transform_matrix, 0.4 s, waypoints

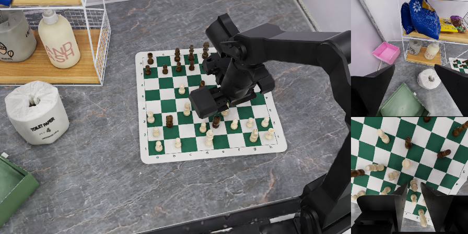R 312 -216 36, 17 4 -98, 23 -97 0, 29. L 354 306 293, 77 0 -64, 0 -100 0, 86. Camera -125 3 712, 53 -12 -84, -21 -98 1
right matrix: 0.958 0.231 0.171 0.312 0.228 -0.973 0.038 -0.216 0.175 0.003 -0.985 0.036; gripper: 0.029
left matrix: 0.641 0.002 0.768 0.354 -0.001 -1.000 0.004 0.306 0.768 -0.003 -0.641 0.293; gripper: 0.086

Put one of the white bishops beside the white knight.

right matrix: 0.958 0.231 0.171 0.312 0.228 -0.973 0.037 -0.216 0.175 0.003 -0.985 0.034; gripper: 0.000
left matrix: 0.640 0.001 0.768 0.354 -0.001 -1.000 0.003 0.305 0.768 -0.003 -0.640 0.293
